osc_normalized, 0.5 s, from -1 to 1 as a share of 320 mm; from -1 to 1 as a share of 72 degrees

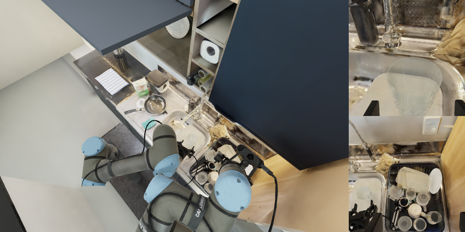R 373 -321 639, 51 1 -86, -1 -100 -1, 88. L 476 -43 92, 87 18 -47, 21 -98 1, 87. Camera 114 -256 1300, 33 33 -88, 71 -70 0

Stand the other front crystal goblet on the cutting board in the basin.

[0.000, 0.000, 0.000, 0.000, 0.000, 0.000, -1.00, 0.097, 0.006, 0.170, 0.000, 0.004, 0.001, -1.00]
